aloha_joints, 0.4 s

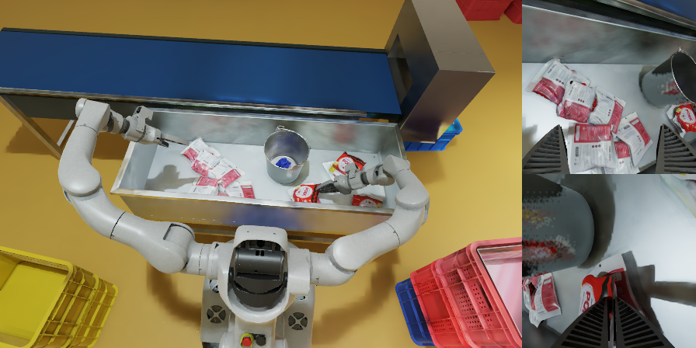R joints 47 -63 -129 -66 123 -62 30, 492 -258 74, 10 68 -72, -13 -71 -69, 6. L joints -100 67 155 -72 -91 64 -53, 525 400 321, 32 -52 -79, -22 -85 47, 119. Camera -193 -10 1285, 53 3 -85, 8 -100 1
[-1.744, 1.177, 2.713, -1.253, -1.583, 1.122, -0.923, 0.99, 0.815, -1.093, -2.245, -1.148, 2.141, -1.077, 0.528, 0.05]

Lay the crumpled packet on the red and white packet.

[-1.744, 1.177, 2.713, -1.253, -1.583, 1.122, -0.923, 1.00, 0.830, -1.069, -2.310, -1.139, 2.138, -1.040, 0.558, 0.02]
